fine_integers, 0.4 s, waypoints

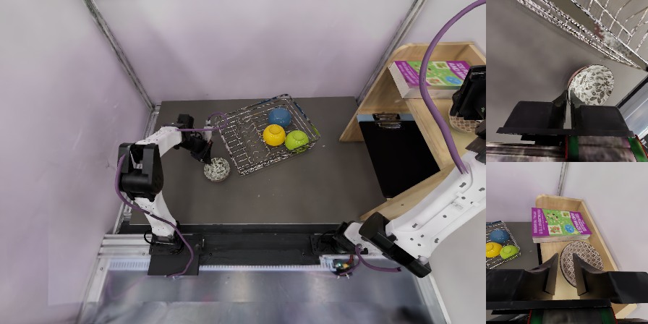R 245 -463 517, 91 -33 -25, -25 -92 29, 32. L 351 201 55, 14 -53 -84, -66 -68 32, 5. Camera -111 19 854, 49 3 -87, 0 -100 -4
24497,-46331,51677,22157,-424,16241,3209,35083,20140,5470,24759,-8859,4390,477

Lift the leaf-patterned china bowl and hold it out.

24940,-43625,53570,22389,259,16316,3232,34055,21722,13197,24415,-8852,4877,0
